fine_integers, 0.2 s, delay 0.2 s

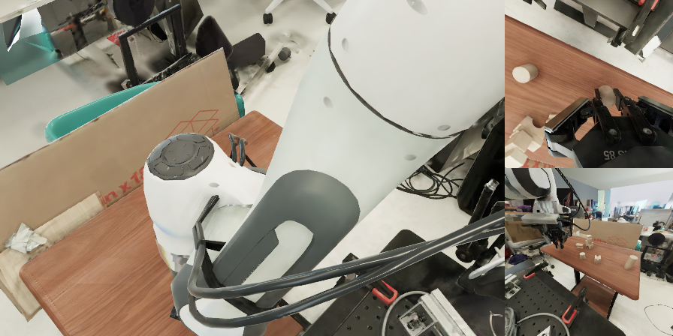R 453 146 48, 2 0 -100, -46 89 -1, 28. Camera 161 310 736, 49 -45 -75, -68 -73 0
45345,14572,4818,-7452,30328,-41,2839

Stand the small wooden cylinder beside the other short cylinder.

46417,10940,5648,-13415,28414,59,0
